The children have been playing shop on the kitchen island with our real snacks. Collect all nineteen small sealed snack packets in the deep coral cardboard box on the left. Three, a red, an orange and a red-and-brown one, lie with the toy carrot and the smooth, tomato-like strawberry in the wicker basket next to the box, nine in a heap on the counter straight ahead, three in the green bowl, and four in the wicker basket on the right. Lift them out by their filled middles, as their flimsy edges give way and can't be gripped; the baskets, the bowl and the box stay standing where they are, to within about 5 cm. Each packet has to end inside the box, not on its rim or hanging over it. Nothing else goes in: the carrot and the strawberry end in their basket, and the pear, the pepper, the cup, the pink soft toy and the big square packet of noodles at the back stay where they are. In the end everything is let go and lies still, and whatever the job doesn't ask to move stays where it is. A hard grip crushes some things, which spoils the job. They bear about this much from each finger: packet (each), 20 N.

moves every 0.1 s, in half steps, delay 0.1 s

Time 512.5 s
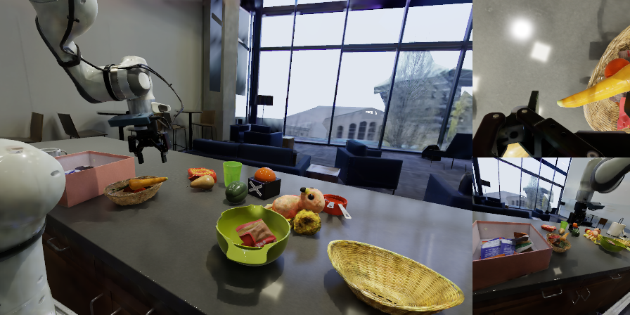C513 R429555445513599501403513520088e407444335

R562494460507490501500
R563494456506488500500
R570494451504488501500
R561494462506490500500
R562492460506490500500
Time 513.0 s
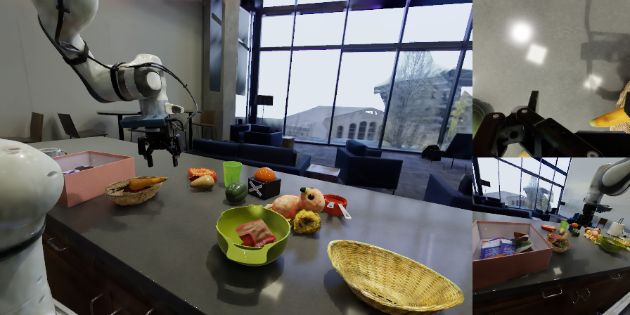C513 R441555435510599501402510517088e407444328

R563494459506490500500
R573494454506488500500
R561494462504490498500
R563492462504490498500
R566492459504490498500
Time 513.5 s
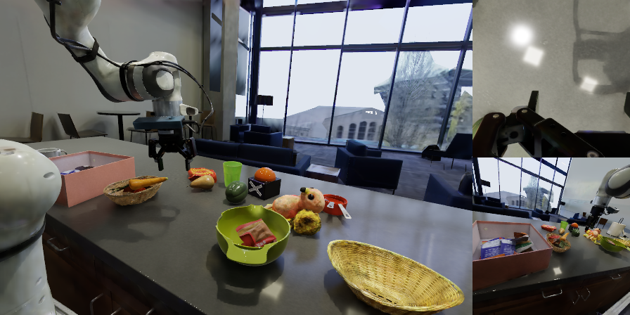C513 R452555426508600500401508514088e407444323

R574492452504490498500
R562494460504490498500
R564492457504490498500
R569492456501490498500
R576492449501490498500
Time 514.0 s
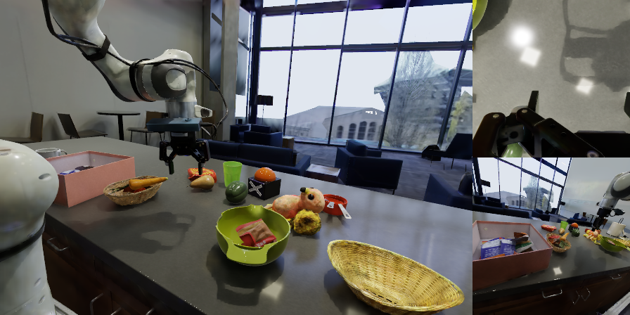C513 R463555417505600501401505512088e407444319

R566492459501490498500
R567492454500490497500
R570492451500490497500
R578492445500488497500
R567490454498490496500
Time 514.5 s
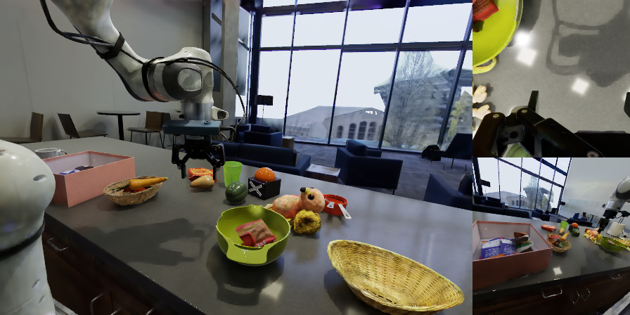C513 R475555408502600502400502509088e408444318

R571490450498490496500
R575488451495488496500
R586488444495488496500
R577486455495490496500
R584486453494490495500
